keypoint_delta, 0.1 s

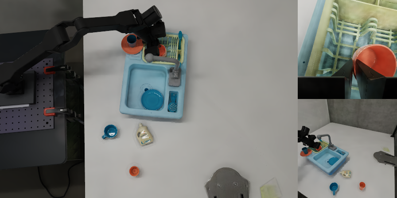R 37 1112 518, 52 85 -6, 7 -11 -99, 2. Camera 1207, -1 97 24, 100 1 0

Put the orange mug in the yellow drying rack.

R500502499499501515501498486
